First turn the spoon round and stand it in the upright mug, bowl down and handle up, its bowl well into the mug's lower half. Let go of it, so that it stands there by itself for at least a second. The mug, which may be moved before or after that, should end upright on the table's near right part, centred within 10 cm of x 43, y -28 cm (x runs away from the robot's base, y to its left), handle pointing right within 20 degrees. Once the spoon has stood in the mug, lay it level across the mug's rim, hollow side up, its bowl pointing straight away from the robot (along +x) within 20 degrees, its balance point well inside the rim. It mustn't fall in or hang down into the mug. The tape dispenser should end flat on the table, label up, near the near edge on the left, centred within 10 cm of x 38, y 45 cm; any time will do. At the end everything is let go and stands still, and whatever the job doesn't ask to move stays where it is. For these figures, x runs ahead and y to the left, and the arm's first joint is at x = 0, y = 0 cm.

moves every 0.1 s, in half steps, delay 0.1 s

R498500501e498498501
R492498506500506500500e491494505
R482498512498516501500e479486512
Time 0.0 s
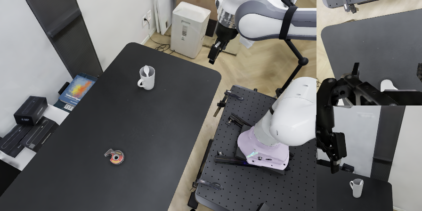C559 R558641391500600505441504419088e645561305

R467496523500526503500e463478521
R452492533498536504500e446470532
R437492543498544504500e430462543
R425494550495552504500e411458552
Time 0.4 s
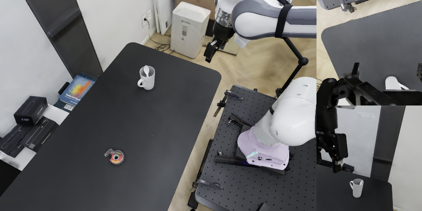C559 R555642394499600506432503427088e641559307

R414500558495558504500e396456562
R403508567494564502500e385458571
R395516573492570503500e374462580
R387526577492574503500e366468586
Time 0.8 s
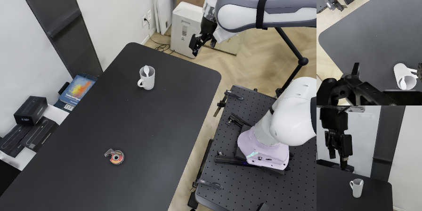C559 R546642399497600505416500445088e632554313

R383536580491578505500e361478592
R377546580490580503500e359488596
R373556581488582504500e359500602
R371566579487582506500e360512604
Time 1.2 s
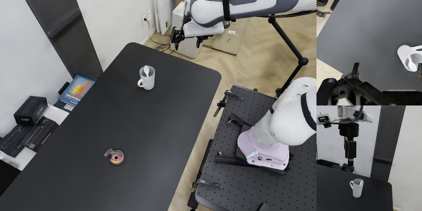C559 R528647409495600502401496485088e614551326

R373576578487582506500e363524604
R375584574485582504500e370534603
R379590570484580505500e379544601
R385592564484578505500e386552598
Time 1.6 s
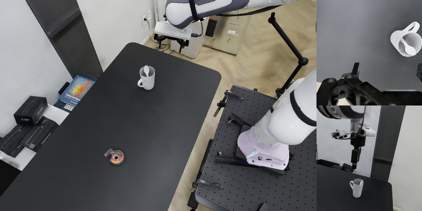C559 R513657418493600499403494521088e598552338

R391594559484574505500e397558592
R399592552484570505500e409562585
R408588545484566505500e419562577
R419580539485560504500e431560568
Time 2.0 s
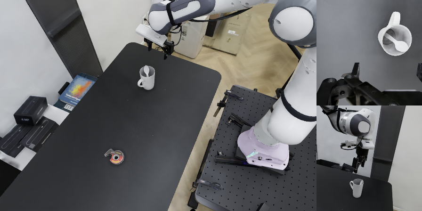C559 R497674425490599495420495559088e581560351

R429570533485552504500e442556559
R440558530488544504500e455550549
R450542524491536505500e467540539
R462526520494526505500e480528529
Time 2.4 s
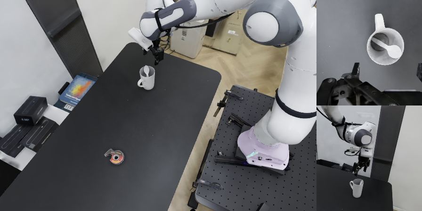C559 R489686429488599492437499577088e573567359

R473510514494516505500e489518519
R481498508495510504500
R485492507497508505500
R488492504498506504500
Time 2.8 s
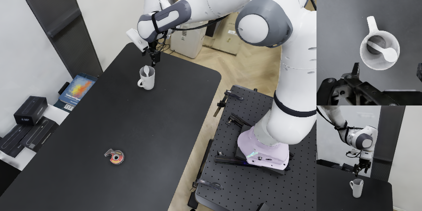C559 R486689430487599492442500581088e570570361

R490492503497504502500
R490494503497504502500
R491494502
R496498501
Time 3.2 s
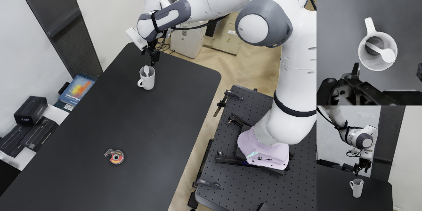C559 R485688431486599492443499582088e570570361

hold
hold
hold
R502500496
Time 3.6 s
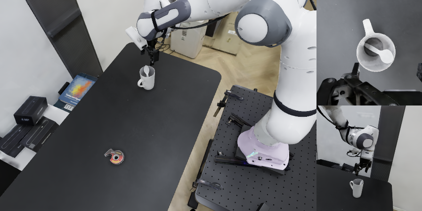C559 R485688431485599491444499583088e570570362

R502498496
hold
hold
hold
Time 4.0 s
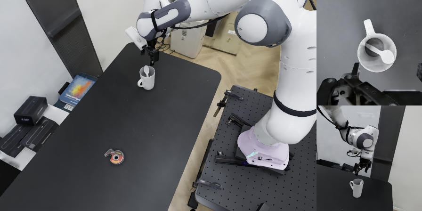C559 R485688431486599490444500583088e570571362

hold
R511518478506500495460
R519538459513500490460
R522542454514500489460
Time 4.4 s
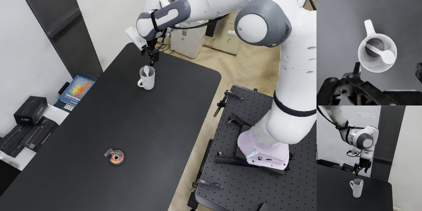C559 R485688430486599490444500583085e570571362

R527552450518500488463
R531552455521500488472
R533548461523498490481
R530530474519498492490
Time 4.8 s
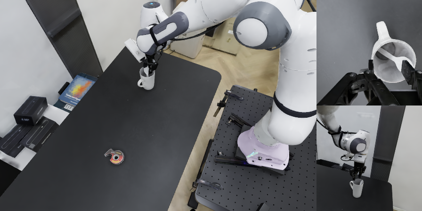C559 R486698422492600494445500583043e568571359

R526526487516498495500
R522522498515498496500
R518522504513498497500
R514524504513498497500
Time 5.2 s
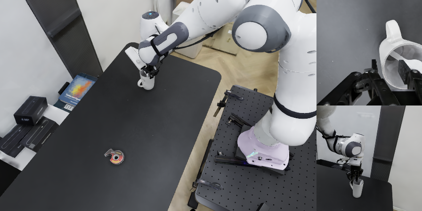C559 R488703419495600498445499584038e567571358

R509526505512496498500
R508526507512496498500
R508526507512496498500
R508524507512496498500
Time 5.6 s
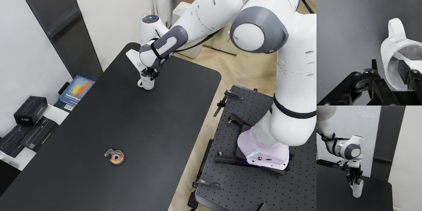C559 R489705418496600499445499584038e566571358

R507522505512496498500
R507514505512498498500
R507508505510498500500
R507504505510496500500
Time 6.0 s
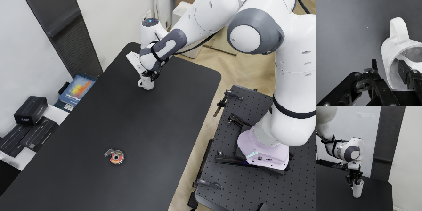C559 R489708418497600500445498584038e564573358

R506502508510496500500
R508502507510496500500
R508502507510496500500
R507502502507496499500
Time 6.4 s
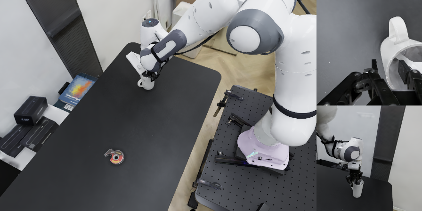C559 R489709419497600502445497583038e564573358

R504500499
R503498500
R503496500
R503494500
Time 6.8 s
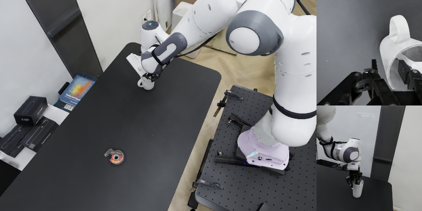C559 R490709419497600504444495582038e563573357

R502494499
R502494499
R500496497
hold
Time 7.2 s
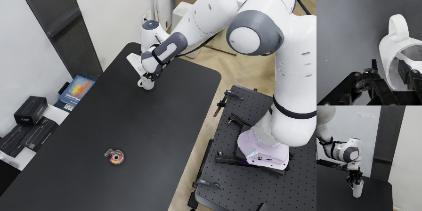C559 R490709419497600505444495582038e564573357

hold
hold
hold
R502500499500500500462
R500500500500500500462
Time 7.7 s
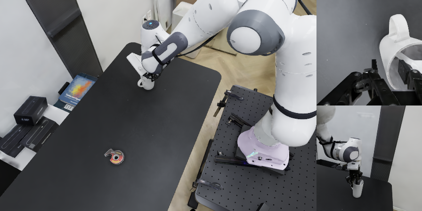C559 R490709419497600505444495582036e564572357

R500500500500500500465
R500500500500500500475
R500500500500500500484
R500500500500500500493
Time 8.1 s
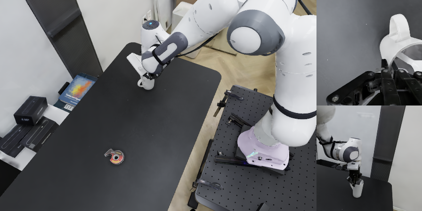C559 R490709419497600505444495582006e564572357

R500500500500500500494
R500500500500500500494
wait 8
R504468502500490500494
R509434505500478500494
R515430506498462501494
R517430509498450501494
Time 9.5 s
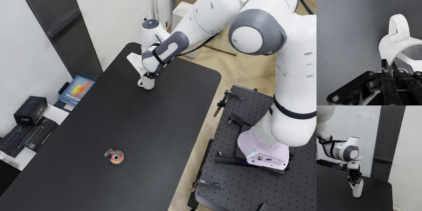C559 R490706420497600505440494579006e565571357

R522444511498444501494
R522460511497442500494
R520472509497442500494
R515478509497442500494
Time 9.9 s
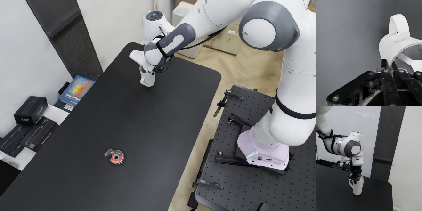C559 R493700421496600504424494564006e570568356

R513480510498442501494
R513478510498440501494
R513478510498440501494
R513478510498440501494
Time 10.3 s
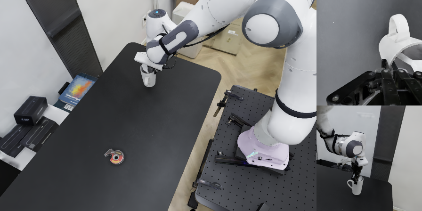C559 R495700422496600503408495538006e572567358

R513478510498440501494
R513480510498442501494
R514480512498442501494
R514480512498442501494
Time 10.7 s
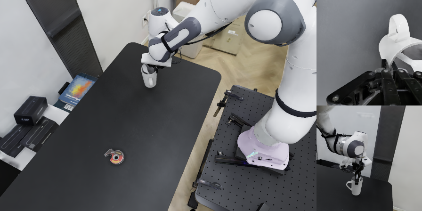C559 R497699423495600501401495510006e574567359

R514480512498440501494
R514480512498440501494
R514480512498440501494
R514480512500442500494
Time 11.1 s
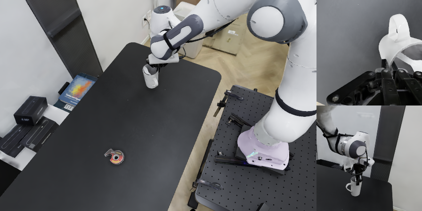C559 R499699425495600499402495482006e576567361

R514480512500442500494
R514480512498442501494
R514480512498440501494
R514482514498440501494
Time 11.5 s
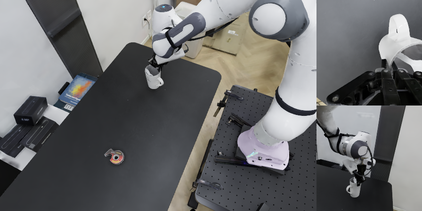C559 R502699426496600498410495456006e577566362

R514482514498440501494
R514482514498442501494
R512482516498442501494
R512482516498442501494
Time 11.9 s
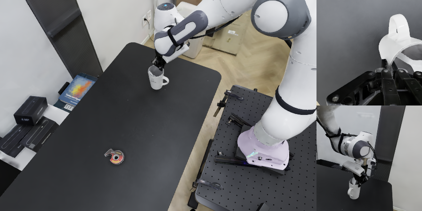C559 R504699427496600497427495432006e579566363

R511482517498442501494
R511482517498440501494
R511482517498440501494
R509484518498440501494
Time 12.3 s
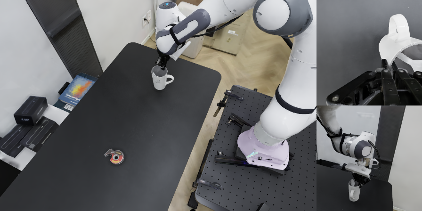C559 R507699428498600496448495415006e581566365

R509484518498442501494
R508484519498442501494
R508484519498442501494
R506486521498442501494
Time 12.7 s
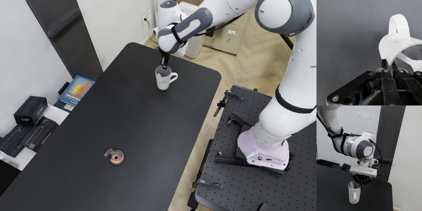C559 R509699429499600495474495403006e582566365

R506486521498442501494
R506488521498442501494
R506488521497440502494
R506490521497440502494
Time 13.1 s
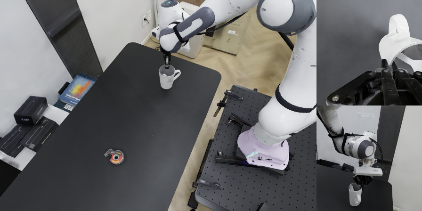C559 R511698430501600496502496400006e584566366

R506492521496442501494
R506494521497442500494
R505496522497442502494
R503498523497442502494
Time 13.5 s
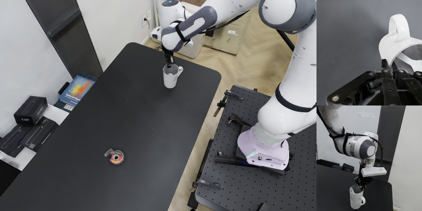C559 R514698431503600496527495404006e585566367

R503500523497442502494
R506502523497442502494
R505506522497442502494
R505510522497442502494
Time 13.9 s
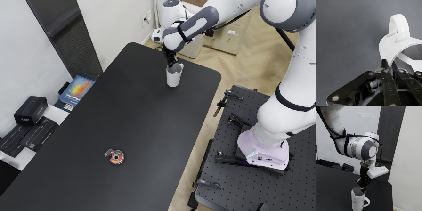C559 R516699433504600496555495417006e586567369

R501520520497454502494
R496526518497468502494
R492528516498478504494
R488526517499484506494
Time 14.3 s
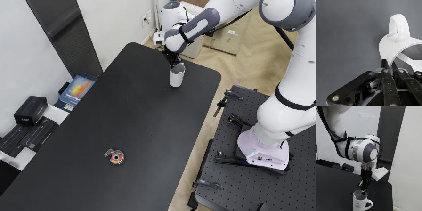C559 R519702433506600496571493430006e587568371

R485522520499488506494
R485520522499490506494
R485518522501490507494
R484516525501492507494
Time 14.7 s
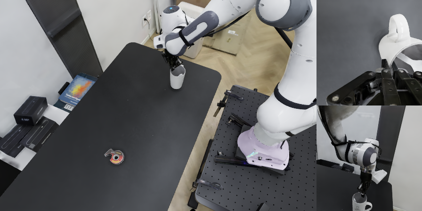C559 R519706432507600495574492433006e586570373

R484514525501492507494
R486508524502494506494
R484504525502494506494
R484500525502494506494
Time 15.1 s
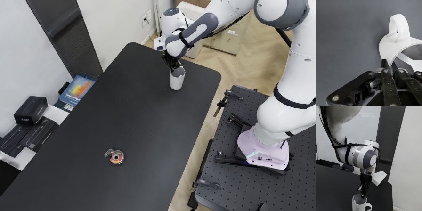C559 R519709432507600495575492434006e586571374

R486498524502496506494
R486498524502496506494
R486498524501496504494
R489498522
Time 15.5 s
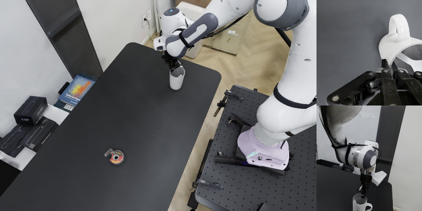C559 R518709433506600496576493435006e586571374

R491500517
R495502509
R497502502
hold
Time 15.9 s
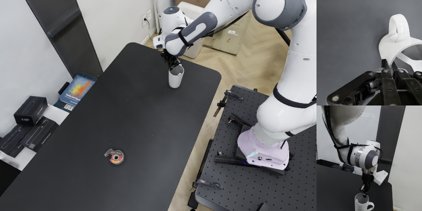C559 R517709436505600497577494436006e586572375

R499500496
R501500494
R501500494
R501500494
R501500494
R501500494
R501500494
R501500494
R501500494498500501522
R501500494498500501522
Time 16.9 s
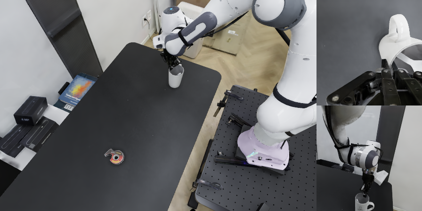C559 R517709436504600497577494436006e586572376

R501500494498500501521
R502500496500500500512
R502500496
R503500498
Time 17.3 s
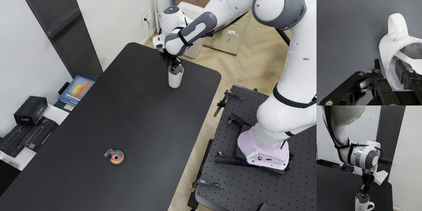C559 R517709436504600496577494436029e586572375

R503500498
R503500498
R503500498
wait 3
R502454499
R502410499
R511402478506516495500
R522410460511528491500
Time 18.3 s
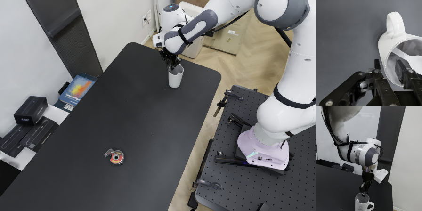C559 R516706435504600496577494436028e586571374

R530442445515538490500
R533472438516538488500
R530488445514536489500
R524496469512524493500
